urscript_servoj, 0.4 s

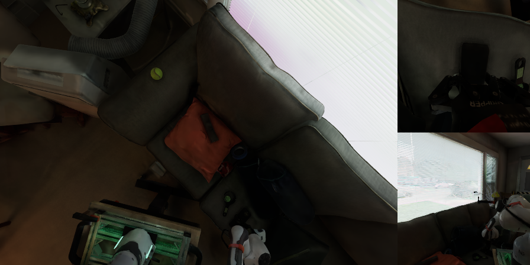R joints -96 81 16 -82 -29 154 -39, 119 -575 17, 6 11 -99, 46 88 12, 64. Camera 556 -174 1133, 7 2 -100, 24 -97 0
servoj([-1.6767, 1.4168, 0.2716, -1.4298, -0.4985, 2.6853, -0.6840])
rq_move(69)

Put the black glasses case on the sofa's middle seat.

servoj([-1.6772, 1.4096, 0.2707, -1.4392, -0.4948, 2.6849, -0.6779])
rq_move(0)
